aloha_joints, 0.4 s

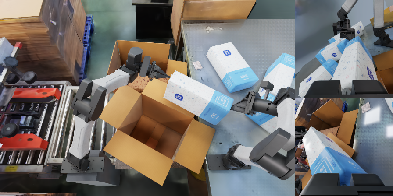R joints -39 72 54 -67 -57 -32, 214 -356 480, 56 62 -55, 17 -73 -66, 0. L joints -31 127 94 22 77 40, 384 -72 500, -32 -95 -5, -82 30 -49, 0. Camera -122 46 1212, 48 -1 -88, -2 -100 0
[-0.548, 2.222, 1.644, 0.378, 1.345, 0.707, 0.00, -0.676, 1.263, 0.941, -1.162, -0.992, -0.565, 0.00]

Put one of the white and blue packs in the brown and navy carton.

[-0.495, 2.166, 1.562, 0.395, 1.445, 0.634, 0.00, -0.401, 1.379, 0.945, -0.910, -1.325, -0.582, 0.00]
